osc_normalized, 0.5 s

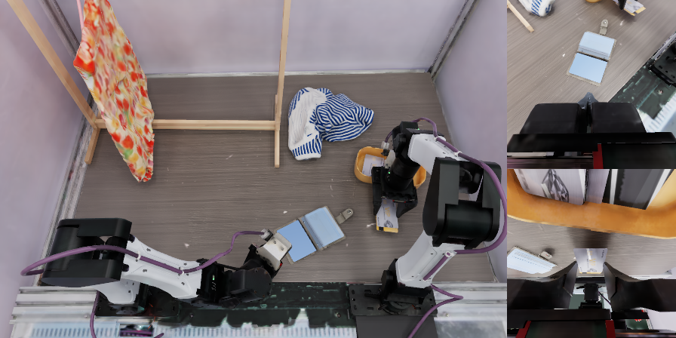R 225 -328 37, -8 3 -100, -12 -99 -2, 54. L 89 -30 58, 63 -61 -48, -70 -72 0, 0. Camera -172 0 960, 50 2 -87, 0 -100 -3

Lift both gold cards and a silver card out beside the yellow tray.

[-0.004, 0.007, -0.081, -0.002, -0.004, -0.024, -0.13, 0.000, 0.000, 0.000, 0.000, 0.000, 0.000, 1.00]
